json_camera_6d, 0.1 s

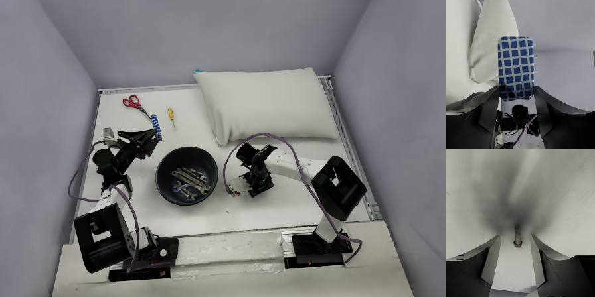R 149 142 1001, -7 53 85, -50 -75 43, 45. L -248 -46 892, 42 -78 47, 4 -50 -87, 51. Camera 969, -1 -47 -88
{"right": {"position": [0.149, 0.142, 1.001], "rotation": [-0.860, 0.398, -0.318, -0.505, -0.750, 0.427], "gripper": 0.045}, "left": {"position": [-0.248, -0.046, 0.892], "rotation": [-0.909, -0.377, 0.179, 0.037, -0.499, -0.866], "gripper": 0.051}}

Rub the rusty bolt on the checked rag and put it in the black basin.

{"right": {"position": [0.146, 0.143, 1.002], "rotation": [-0.863, 0.391, -0.321, -0.499, -0.759, 0.418], "gripper": 0.046}, "left": {"position": [-0.248, -0.046, 0.892], "rotation": [-0.909, -0.377, 0.179, 0.037, -0.500, -0.865], "gripper": 0.012}}
